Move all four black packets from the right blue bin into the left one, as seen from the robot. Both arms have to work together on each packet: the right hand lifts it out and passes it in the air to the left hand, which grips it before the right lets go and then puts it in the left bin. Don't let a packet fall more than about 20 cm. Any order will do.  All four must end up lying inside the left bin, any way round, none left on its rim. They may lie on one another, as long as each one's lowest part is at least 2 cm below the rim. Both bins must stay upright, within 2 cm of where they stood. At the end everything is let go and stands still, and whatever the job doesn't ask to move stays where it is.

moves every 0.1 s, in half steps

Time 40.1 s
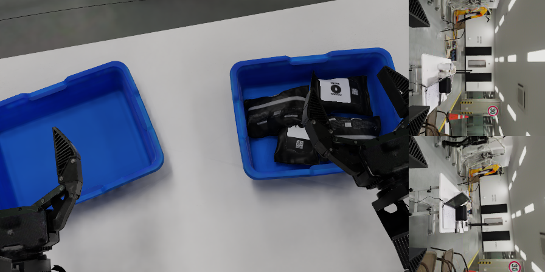C572 R545648321467503594594507533104e588628181 L439639300485490598599501515104e473630159

R496514500495492487493
R490530502489482474493
R490530504491478470494e588496538
R491526505491480468500e597492549
R484530502490476466500
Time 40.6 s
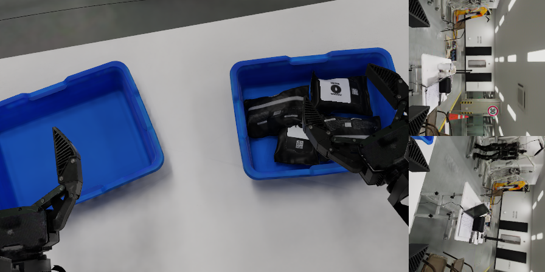C572 R543657322456521587588490547097e602627187 L439639300485490598599501515104e473630159

R481526503491476470500
R485526505491478470500
R487526505491478470500e548490557
R485526505491478470500e544490561
R485528505490478468500
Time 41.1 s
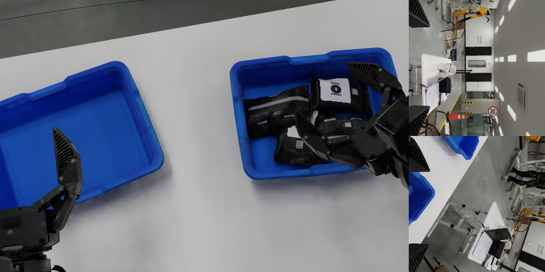C572 R540666322449544574572474565097e613625200 L439639300485490598599501515104e473630159

R482526506489478469500
R484524508491478470500
R486524507493478469500
R486528507491478470500
R486530507489478469500
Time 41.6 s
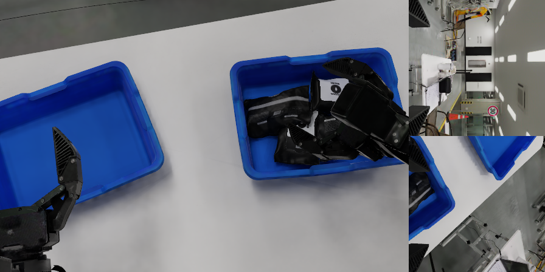C572 R537674322450563560551465579097e617623215 L439639300485490598599501515104e473630159

R487528510491478468500
R485528509491478468500
R488530508489478469500
R487528510491478470500
R491526511491478468500
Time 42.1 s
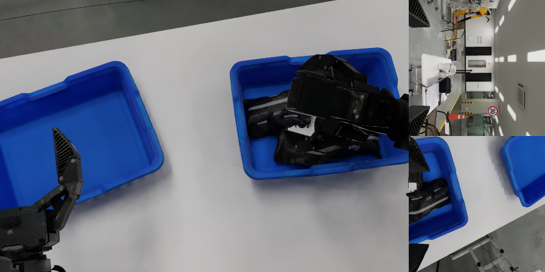C572 R534684322462582542522464591097e614618237 L439639300485490598599501515104e473630159

R488528508490478468500
R488528513491480468500
R487526512492480473500
R488522508493484475500
R492516510495486481500
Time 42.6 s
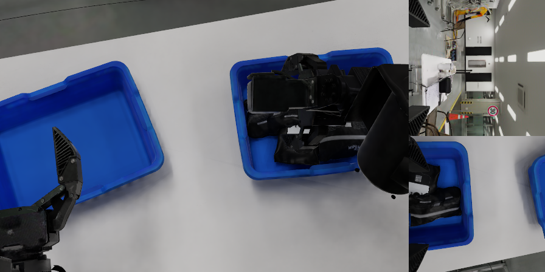C572 R533691323477593530499469595097e607614251 L439639300485490598599501515104e473630159

R491508505498492490500
R498506506498494490500
R497512501496492488500
R494512504496492488500
R495514502496490488500
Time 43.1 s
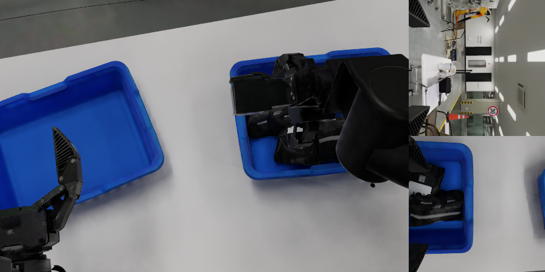C572 R531695323486596524488474596097e601611257 L439639300485490598599501515104e473630159

R494512504496490488500
R497506503497496492500
R497500503
hold
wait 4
R500524511501500498500 L512510496498508499491
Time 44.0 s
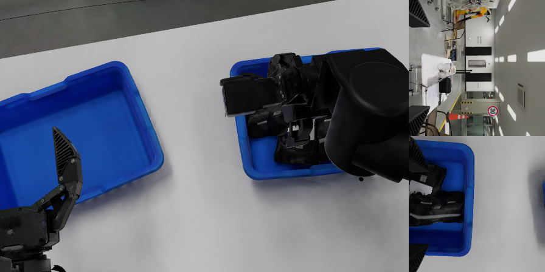C572 R531696324489597522485476596097e598610259 L439639300485490598599501515104e473630159

R501550524500502494500 L525520493495514496491
R501562524499502493500 L528530490493518495493e442488478
R496560524499502493500 L531530489493518495500e427486478
R500560526499504493500 L532532490494520500500
R497558527498504495500 L534530490494520498500
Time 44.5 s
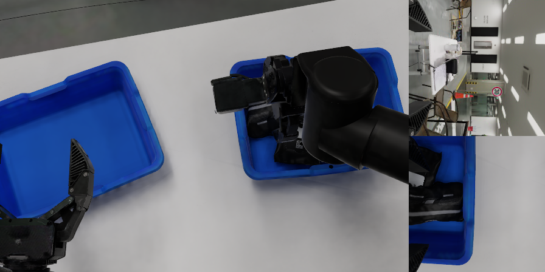C572 R531710330495597522485477596097e585612260 L446644298500494600600498500096e462627155

R498564516 L525526491493516495500e447486493
R498568506 L524524490495514496500e442484493
R502564496 L525522491496514498500
R502550496 L527526492494514498500
R499540497 L527524492494516498500
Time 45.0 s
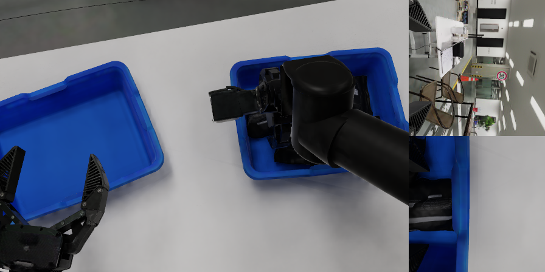C572 R531726332497598522485478596097e569613259 L452650296512498599599495487096e453625154

R497522501500500500460 L528528490493518495500e468492504
R498510499500500500460 L528528490493518495500e469492507
R499502502502502501460 L532526491494518498500
R498500499500502500460 L529526493495518496500
R499502497500500500460 L527526492495518496500
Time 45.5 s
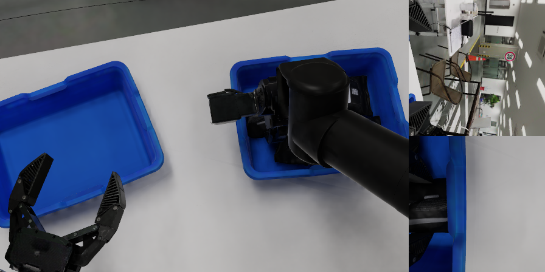C572 R531728332497597522486478596070e563611259 L461657293530503595595489470096e447624156

R498500499499500502460 L527526492494518498500
R499470497499500502460 L526522494495516496500
R499440497 L524522495495514496500
R497442501e582496516 L518518494496512498500
R497442503499500508490e570486520 L518518494496512498500
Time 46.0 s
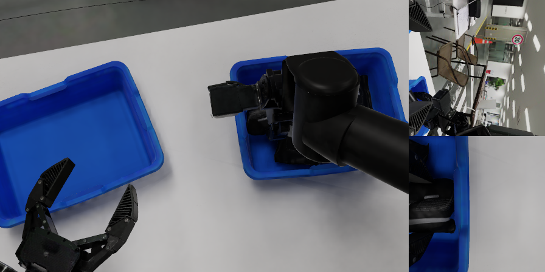C572 R531721331496598521487479597070e575613260 L466662291542505591590486459096e444624158

R501430507497500512490 L520520493495514496500
R501438509497502512490 L518516494495510496500
R498440504495502517490 L517518496496510498500
R493432497492504525490 L525520493497514497500
R501446503494504519490 L517516496497512497500
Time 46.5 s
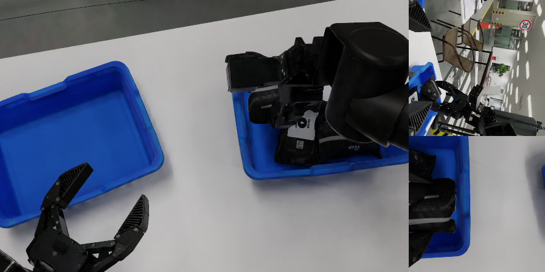C572 R530704331482597516492483598070e592609262 L472667289553507585584481449096e443625162

R492462488491506522490 L519516497496512498500
R480466470487506531490 L524522495494516498500
R479470467486506535490 L527526492493518495500
R480478464486508535490 L527526492495518496500
R479482461486508535490 L527526492495518496500
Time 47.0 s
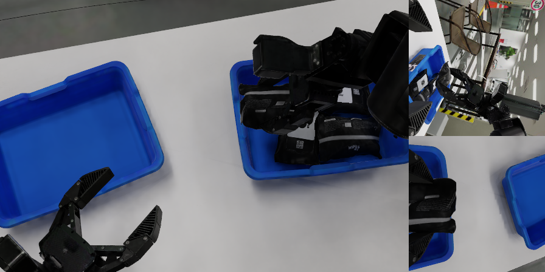C572 R524696323455589506501494600070e602611257 L478673287565509575575476438096e441626167

R479482461486508535490 L526526494495516496500
R480482464486508533490 L526526494495516496500
R479482461486508533490 L529524493493518495500
R477482460486508535490 L528524494493518495500
R479482461486508535490 L528524494495518496500
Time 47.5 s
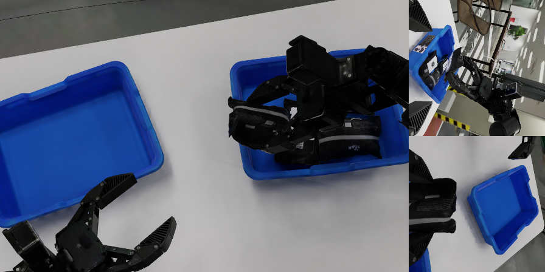C572 R517690313429570499506508599070e608615248 L485679284577509564563470428096e441628175

R481484462484508534490 L530524495495518496500
R482486460484508534490 L530522495494518498500
R480486459486508533490 L532520500494518498500
R478486459484508533490 L534518501495518496500
R478486459484506534490 L536512506495518496500
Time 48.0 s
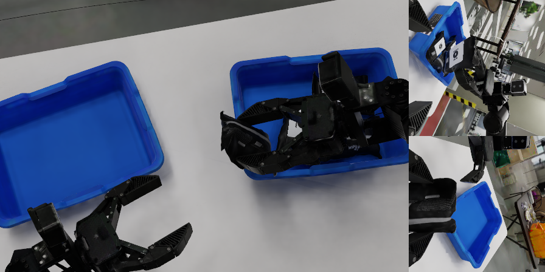C572 R511684304411545496507524597070e609620239 L494684283586509550549464421096e443630184

R477484460484506534490 L537510509495516496500
R480488464484508533490 L534504512495514496500
R483488469489508528490 L530504510494514498500
R487492475489506521490 L523502512498510499500
R491496485494502510490 L512500507
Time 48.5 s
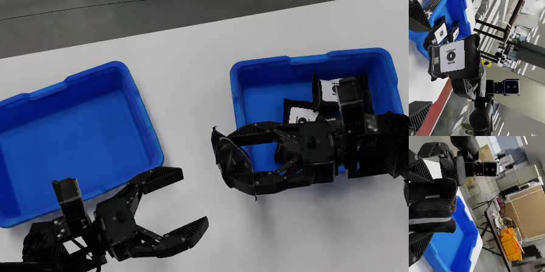C572 R506681296402522497505536593069e605625232 L501685285591508540540461417096e446631193

R493496491496502509490 L512500503498506499500
R493492491497502512490 L512502503498506499500
R492496488495502511490 L512500507498506499500
R492494488495504511490 L512502503
R491492490495504511490 L511500505499504497500
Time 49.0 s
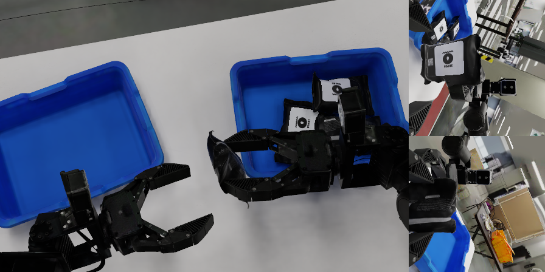C572 R504679293401512498503539592069e602627230 L504686286593508536536459416096e447631197

R492494488494502510490 L514502503499506497500
R494496493496502509490 L508500506
R499498497 L503500503
hold
hold
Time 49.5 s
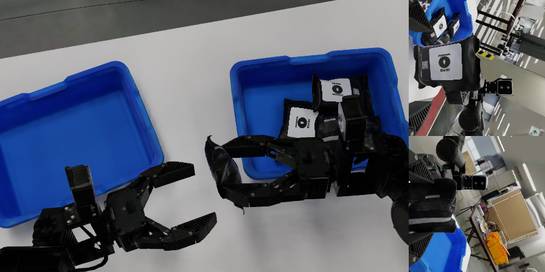C572 R504679292400508499502542591069e601628229 L505686287594507534534458416096e448631199

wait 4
L521500507
L542502513
L554502516
L552502515
L542502513500500500460
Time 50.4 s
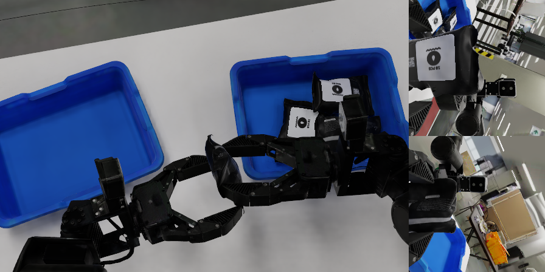C572 R504679292400507499502541591069e601628229 L515686289594507533533459415093e452632202

L532502511500500500460
L514502508500500500460e497496514
L513498501500502500460e490496509
R494498498 L510498496500504500460
R494498498 L510496496500502500460
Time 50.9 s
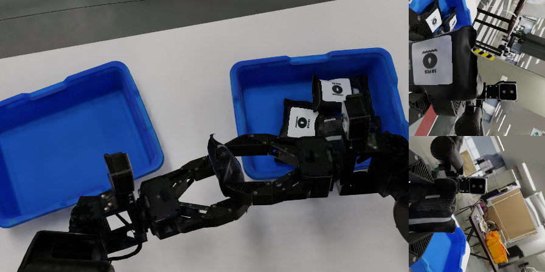C572 R505679292400507499503541591069e601628229 L517687291594508534534458416068e452631204

R493498497 L510496498500502500460
R493498497 L510496498
R493498497500498500527 L510496498
R493498497500498500527 L510496498
R518496499500498500524 L481494488
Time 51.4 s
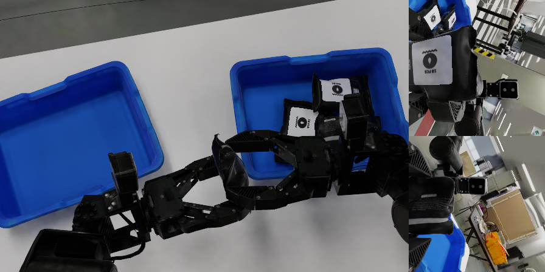C572 R504678292400507499501541591089e602627229 L518686290594508533533459415068e451631203

R550498499499500497510 L445496482e457490484
R565508510502498486500 L423506492498500514490e438482483
R564516513505492478500 L429514499497504527490
R560516523510490472500 L431504515499502528490
R557518526509490467500 L429506516500502532490
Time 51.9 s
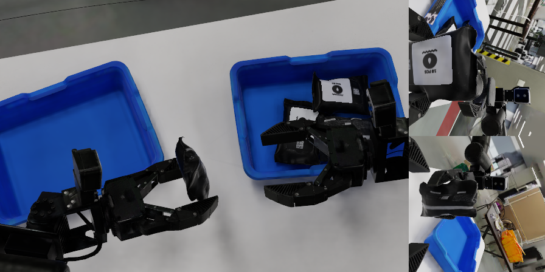C572 R518681294403523494503538592096e611623231 L501688290592525531539463416068e438626200

R556516527509488467484 L430506517499504534490
R556518527507488466484 L430506517500506532490
R556518527507488466487 L430506519500504532490
R556516527509488467495 L430506519499502534490
R556516527509488467500 L430506519500504532490
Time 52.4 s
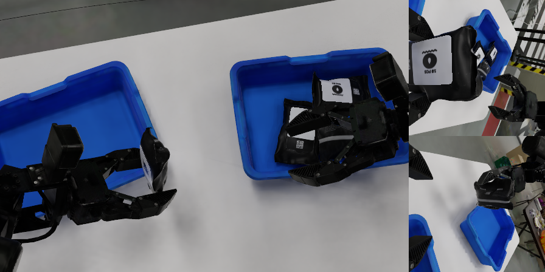C572 R531686300414549487504531595080e618615238 L485691293583549527545473415068e427620201

R554516527509488467500 L430506517500504532490
R554516527509488467500 L428506518499504534490
R556516527507488466500 L430504519500504532490
R556516527507488466500 L431504519500504532490
R553514528509490469500 L430506519497504533490
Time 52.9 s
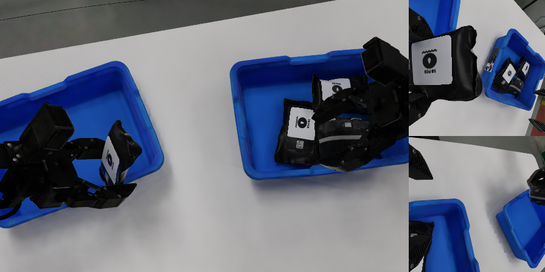C572 R546692306436575483502523597080e620609246 L466695296563574522547486413068e420613205

R554514527509490469500 L431504519498504532490
R557516526507488466500 L430504519500504532490
R554516527507488466500 L430506517499504534490
R553514528509488467500 L430506517498504532490
R556516527509490467500 L432506517498504532490
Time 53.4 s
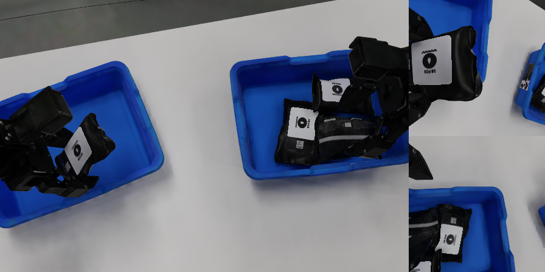C572 R560697312463592485497515599080e619604252 L448697300539590519546498411068e418608211

R554516527507490468500 L426508517497502533490
R555518525507488468500 L429506516498504532490
R554518527507488466500 L430506517500504532490
R549520522506492470500 L436508515499502530490
R537520520505494478500 L447506513498502525490
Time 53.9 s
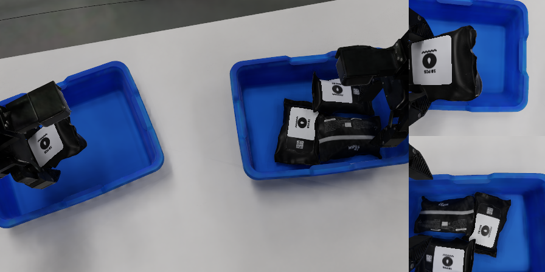C572 R573702318491599488491511599080e615603257 L431700304513598516542510410068e418605216

R533518514503494482500 L455504510498502521490
R518510508503496488500 L474502505498500510490
R509512504 L479502504499500508490
R509518504502500496500 L474502506500500511490
R510520502 L476502505500500511490
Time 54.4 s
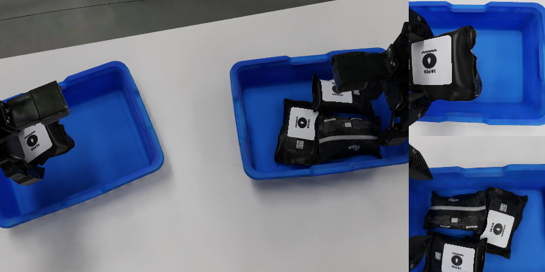C572 R576706320498600490490509599080e612603259 L425700305502599515539513409068e419605219

R506516500499500497500 L479502504499500508490
R508514501 L481500503499500508490
R508514501500498496500 L481500505501500509490
R507512503 L483500504500500506490
R506512502 L483502504500500506490
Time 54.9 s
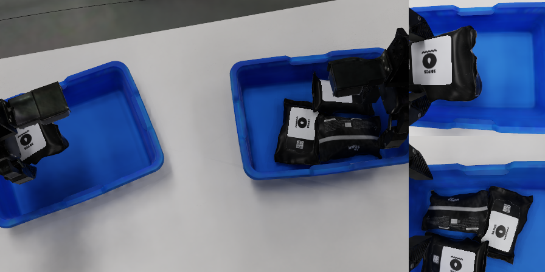C572 R577709320500599490489510599080e610605259 L421701306495599514537515409068e420604221

R506506502e495508496 L488500504
R504502502 L495500502
L493498501
R504502500 L493498501
R504500500 L495498502
R504500500 L495498502
L496498500
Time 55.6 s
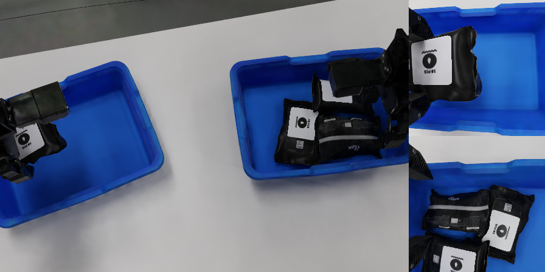C572 R577710320501599490489510599080e609606259 L420701306494599514537515408068e420604221

hold
hold
hold
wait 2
R496524500496500498500 L501528498
R489548500492498499500 L501554498
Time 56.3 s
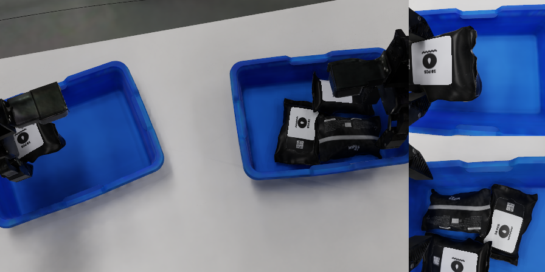C572 R578713320501599488489512599080e606606259 L419704307494599516537517409068e422605222

R487564499 L504570491
R493568501 L503572488
R499552497 L500574489
R496534498 L499578491
R495522502 L499570491
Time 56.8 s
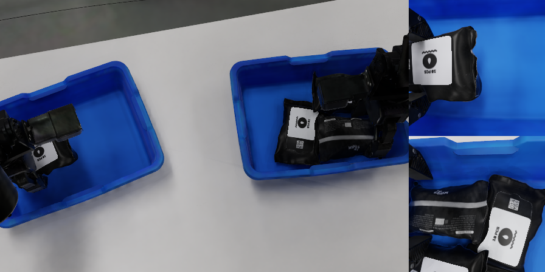C572 R577726320501599486488514598080e590610262 L420722306494599515537516408068e432611227

R496522505504500500500 L498550495
R495524507508500501500 L495536496
R497518503506500500460 L496518498500498500519
R498512499504498500460 L496506498500498500519
R498508495502498501460 L498500499500500500516
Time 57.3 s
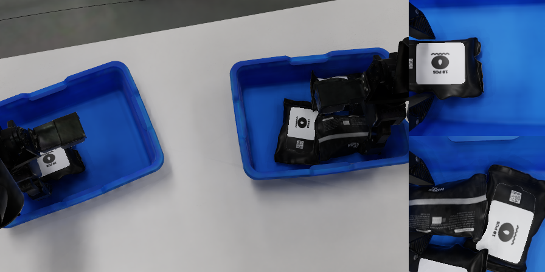C572 R577729322501600491488509599066e586610262 L419728305494599515538516409082e439612232

R499506493500500500460 L502500501500500500507
R499504493500500500460 L502470501
R498504495500500500460 L501440498
R498504495 L502446501
R498472495 L508442501501502487500
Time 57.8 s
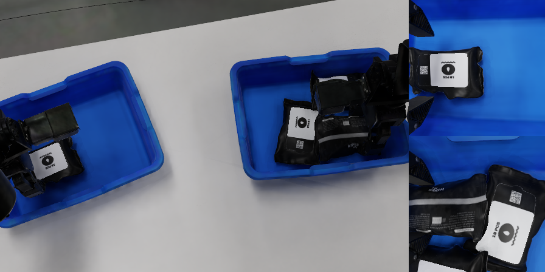C572 R577729321501600491488509599066e589610262 L420718305496599515538515409085e429610226

R498466495 L507462499498502488500
R498442504 L495448502501500487500
R497422501497502507490 L520436498500500474500
R495406507497504518490 L518426499503498467500
R498412506495506522490 L533450494501498466510
